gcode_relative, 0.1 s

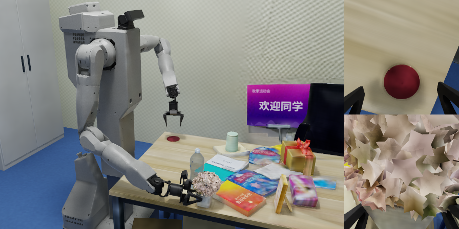R 627 -337 54, 96 25 -14, 25 -97 1, 87. L 265 289 123, 10 -26 -96, -94 -35 -1, 89. Camera 972 -1649 948, -33 88 -34, 94 35 0

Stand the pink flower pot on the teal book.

T1 G91 G1 X0.0 Y0.0 Z0.0 A0.0 B0.2 C0.0 S74.7
T2 G91 G1 X0.0 Y0.0 Z0.0 A0.0 B0.0 C0.0 S90.0
